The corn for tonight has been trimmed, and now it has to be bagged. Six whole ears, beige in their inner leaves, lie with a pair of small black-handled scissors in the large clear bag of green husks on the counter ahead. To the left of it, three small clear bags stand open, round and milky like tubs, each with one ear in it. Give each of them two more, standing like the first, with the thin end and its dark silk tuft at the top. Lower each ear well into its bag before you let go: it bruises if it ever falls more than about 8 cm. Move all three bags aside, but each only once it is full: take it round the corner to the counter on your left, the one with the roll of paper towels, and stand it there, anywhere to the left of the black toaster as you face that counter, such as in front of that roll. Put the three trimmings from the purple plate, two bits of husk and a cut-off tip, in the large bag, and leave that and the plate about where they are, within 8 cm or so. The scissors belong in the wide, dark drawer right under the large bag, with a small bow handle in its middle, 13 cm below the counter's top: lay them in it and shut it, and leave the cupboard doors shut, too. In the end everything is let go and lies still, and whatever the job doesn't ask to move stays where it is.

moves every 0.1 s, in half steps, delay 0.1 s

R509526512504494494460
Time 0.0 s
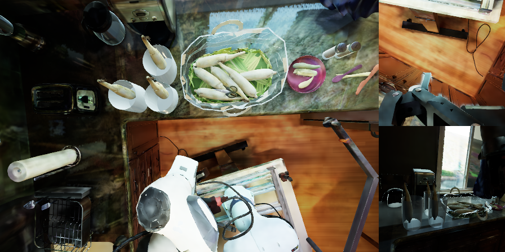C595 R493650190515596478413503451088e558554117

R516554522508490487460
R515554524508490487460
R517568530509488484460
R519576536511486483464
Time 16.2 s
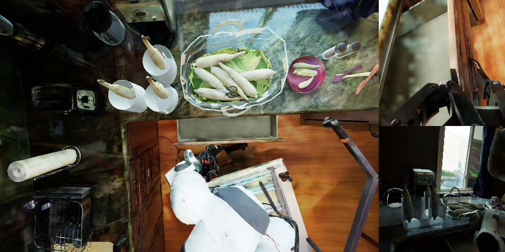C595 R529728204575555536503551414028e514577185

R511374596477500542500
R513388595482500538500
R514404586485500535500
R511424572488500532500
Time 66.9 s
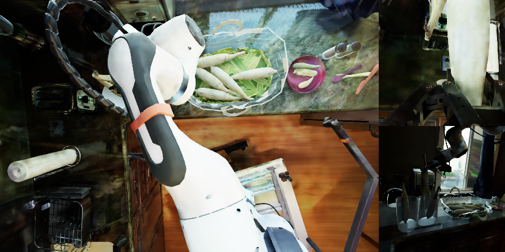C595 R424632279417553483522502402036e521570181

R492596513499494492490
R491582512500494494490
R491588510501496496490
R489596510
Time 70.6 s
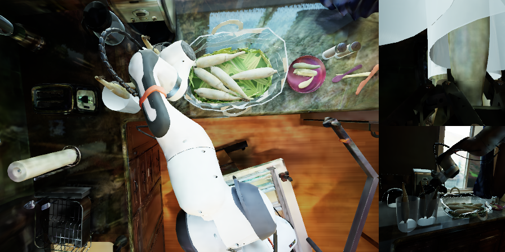C595 R422674281421558479524499403036e513586193

R501500497497500499510
R502504495
R502504493
R500504494
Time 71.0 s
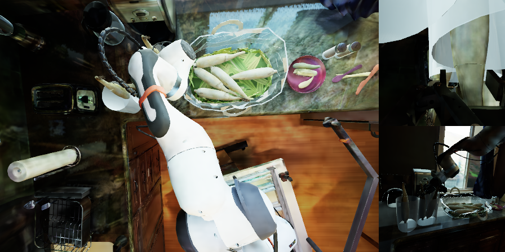C595 R422673282421558479524499403053e513586193

R500502494
R500502494
R501502496
R501502496
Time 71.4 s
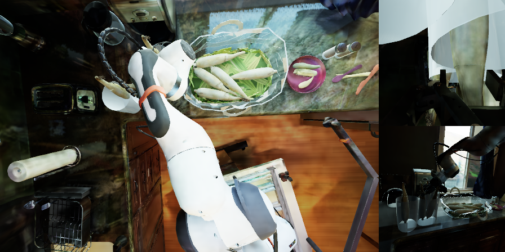C595 R422673282421558479524498403053e513586193

R529482502
R555460510
R592432518
R619408523498502501500
R626424514497508497500
R620452501497516492500
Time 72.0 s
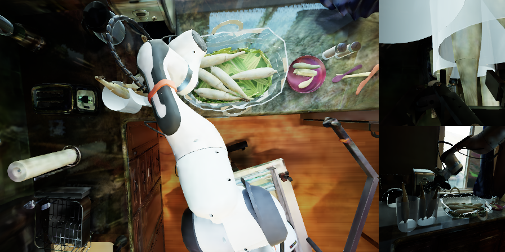C595 R434667286422559480523498403053e517583193

R608480487497518491500
R577496478495516493500
R574506482497520491500
R580514486497522486500
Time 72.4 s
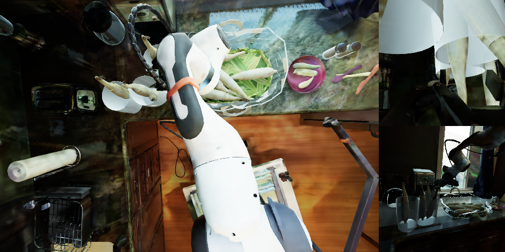C595 R449664287423562484516495401053e523576190

R591516488498526484500
R576508487500522487500
R578506487500524487500
R581508488499524485500
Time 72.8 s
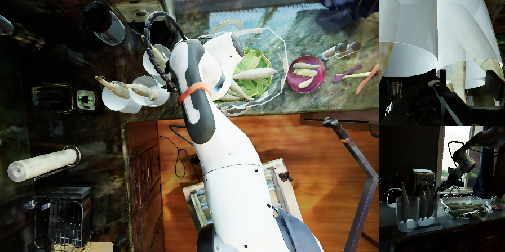C595 R461668287426567490506492400053e526572186

R591512488498528484500
R574508488500522487500
R576508487500524487500
R581508490499524485500
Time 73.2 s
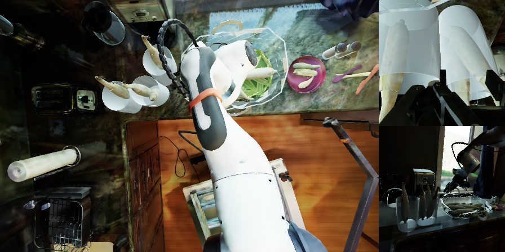C595 R472670287430572496495490401053e528569183

R590512491500526483500e534468464
R575506490500522487500e531472468
R577506489500522489500
R581506490500524487500
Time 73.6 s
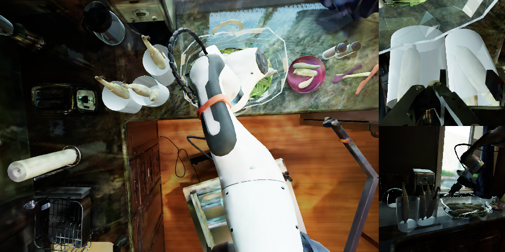C595 R484674287437577503484490402053e531566181

R593510492499528485500
R578506491500522489500
R580506492500522489500
R586508492500524487500
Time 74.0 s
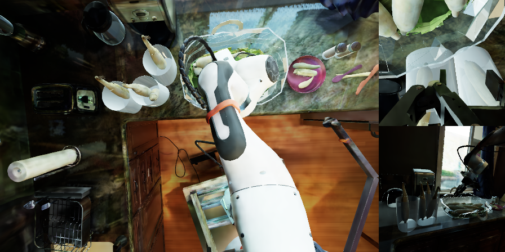C595 R497677287443582509471490405053e534564178

R595510493499528485500
R578506493500522487500
R580506492500522487500
R583508493500524487500
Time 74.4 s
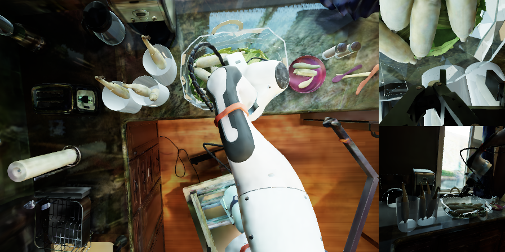C595 R509681286451586513460491409053e535563177

R593510494499528485500
R576506494500522489500
R578506493500522489500
R581508494500524487500
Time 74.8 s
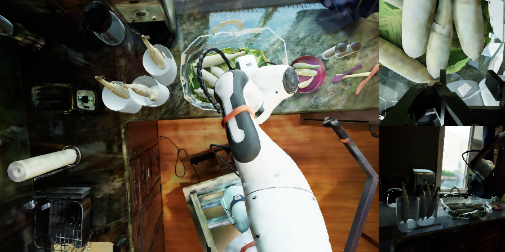C595 R520684286458589517451493413053e537562177

R589510493499526485500
R576508494500522487500
R568506494500520489500
R561504497501518491500
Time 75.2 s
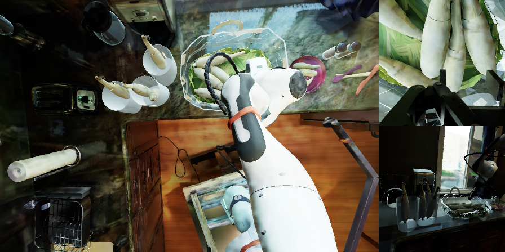C595 R533687286467592519440495420053e538562177

R554504497501516491500
R549504499501514491500
R542504500501512491500
R537504502502510493500e510498498
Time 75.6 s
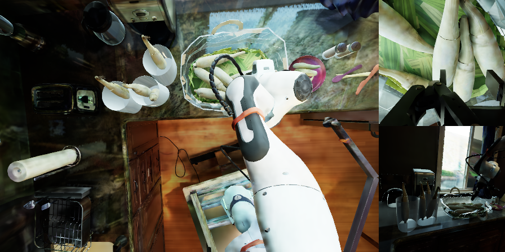C595 R540688285471594521435497424053e538562177

R532504501502510493500e508498499
R530504502502510495500
R529502502502508495500
R529502502502508495500
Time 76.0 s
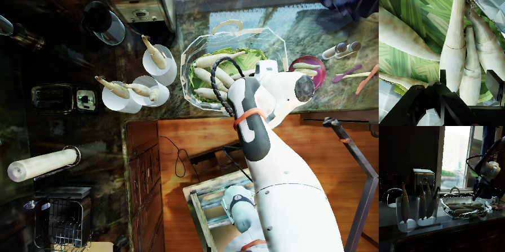C595 R543689285474594521432498426053e539562177

R524502502502508495500
R520502501501506497500
R516500503
R514500503
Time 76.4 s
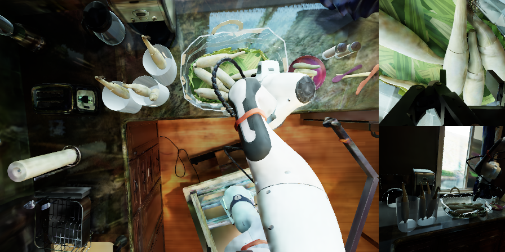C595 R545689285476595522431499428053e539562177

R512500504
R510500503
R508500504
R505500502
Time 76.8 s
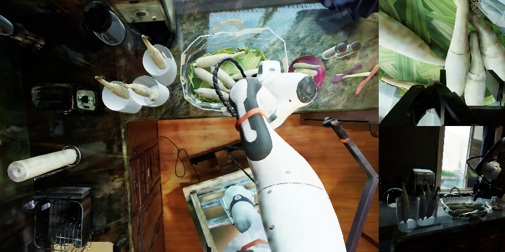C595 R546689285476595522430499428053e539562177

hold
hold
hold
hold
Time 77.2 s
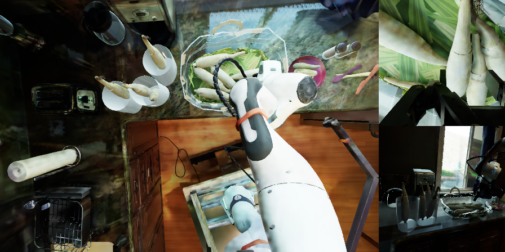C595 R547689285477595522430500429053e539562177

hold
R492526507493498492507
R484552514488496485507
R478576521486496484500
R476584528486498484500
R481582530489498487500
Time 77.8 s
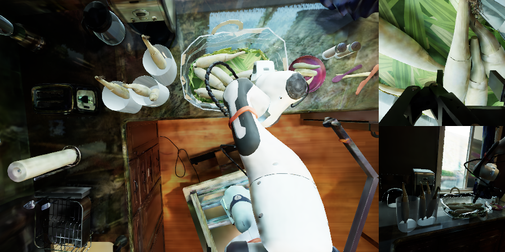C595 R545695285481597518431500428060e536565181

R489560527492498490500
R492546526496498495500
R496534523
R495528521
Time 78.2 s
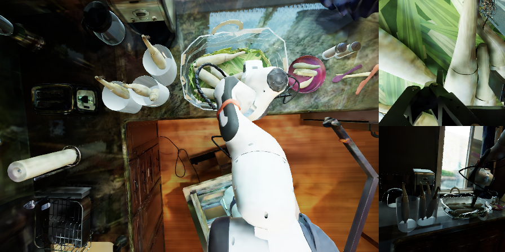C595 R543706287487598513431500427060e530571188

R494524519
R494522519
R494522519
R494520519
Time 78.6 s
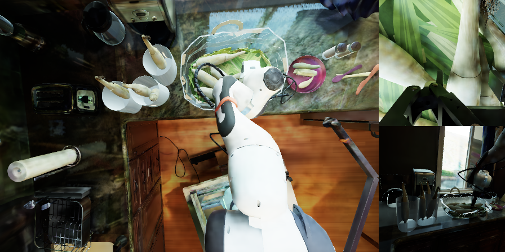C595 R543709287487598512431500428060e529573190

R494520519
R494516519
R495510517
R495506517
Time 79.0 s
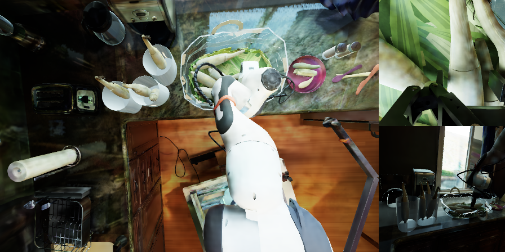C595 R543712288487598512430500428060e529575192

R495502515
R495502515
R495502515
R495502515
R496502512
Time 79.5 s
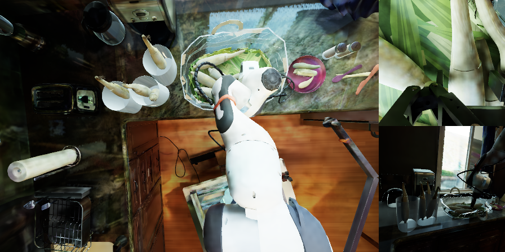C595 R543712288487598512431500428060e528576192

R497502510
R498502505
hold
hold
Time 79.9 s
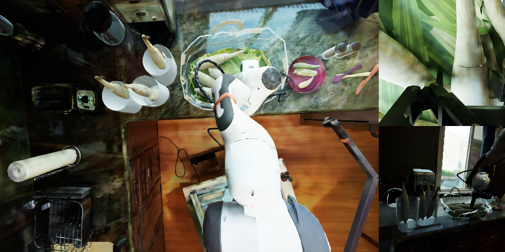C595 R542713290486598513431500427060e528577193

hold
hold
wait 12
R499500498500500500460
R499500498500500500460
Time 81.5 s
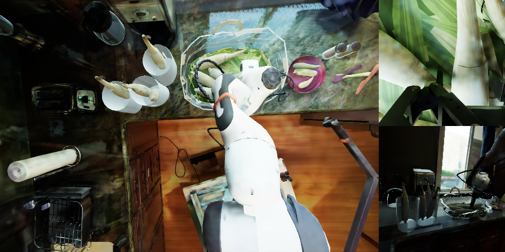C595 R542713290486598513431500427058e528577193

R499498498500500500460
R502498499500500500460
R502498499499500498460
R502498499499500498460
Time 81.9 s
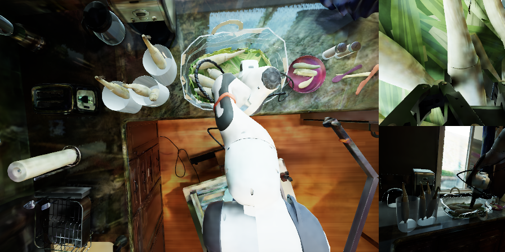C595 R542713290486598513432500427043e528577193

R502498499499500498460
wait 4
R503466501
R504432501
R498386501501498497490
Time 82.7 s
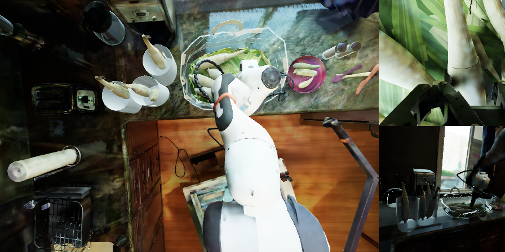C595 R542712290487598512432500427043e528576192

R491350499503496497490
R468330493507488489490
R448324485509480484490
R431330474509472478490
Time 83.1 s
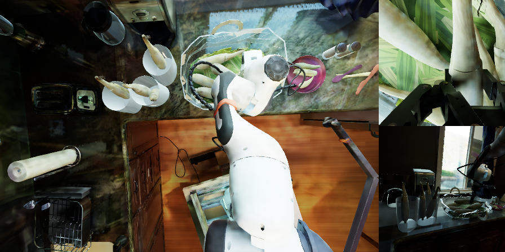C595 R542693292494599513436506424041e529569184

R423340468508468476490
R425346468508466474490
R430348470508466474490
R433348473508466474490
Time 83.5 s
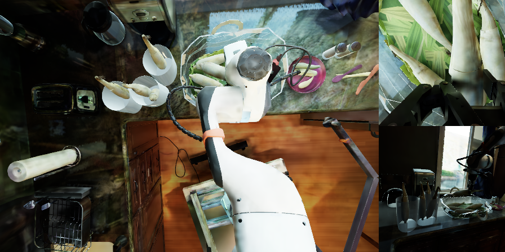C595 R532670290508598517452519414041e533560170

R435344479509466473490
R433340484509466473490
R433338486509464473490
R429340487509464471490
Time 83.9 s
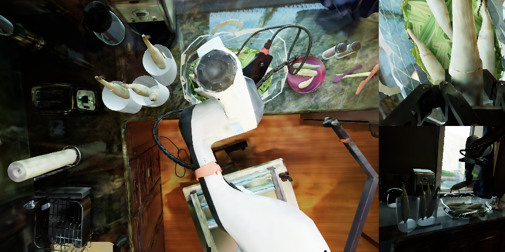C595 R523648287521595523473529408041e540555161

R425342487510464469490
R418352485509462467490
R411364483511462466490
R403384480509460465490
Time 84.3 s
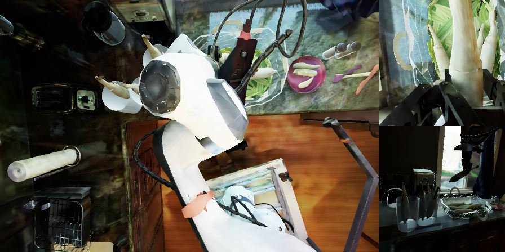C595 R513627285532589533495536407041e544554157

R400400477508458463490
R400422477506458464490
R402440476507460466490
R419456481505468473490
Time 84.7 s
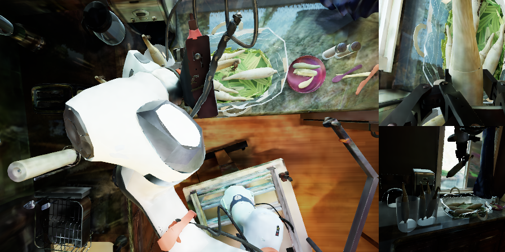C595 R499614282540581544520539410041e542553156

R417472481505470473490
R414482480504470471490
R412486481504472471490
R406498476504472471490
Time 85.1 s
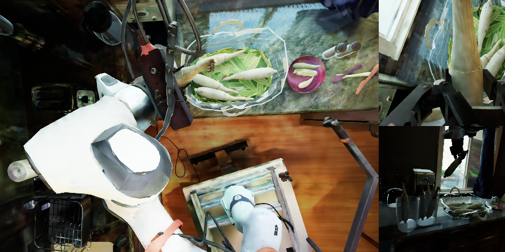C595 R488611278543574552537538415041e539554155

R404504475505472473490
R401510474504472471490
R426506482503478478490
R426512482503478478490
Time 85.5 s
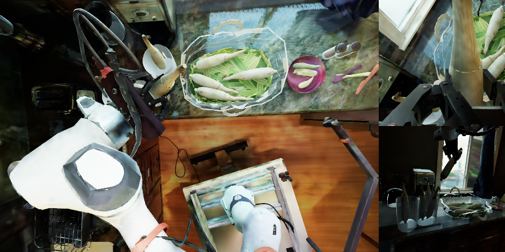C595 R475613273545567559552535422041e533555154

R423514481504478477490
R413518476504476475490
R422516479503478480490
R420520478503478480490e459514504
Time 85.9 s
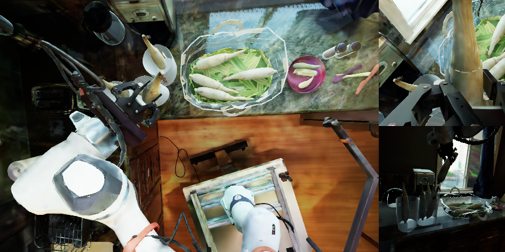C595 R467615271546562564561531427041e528556153

R415520477504476477490
R411524477504476475490
R427518482503482480490
R424522485503480478490
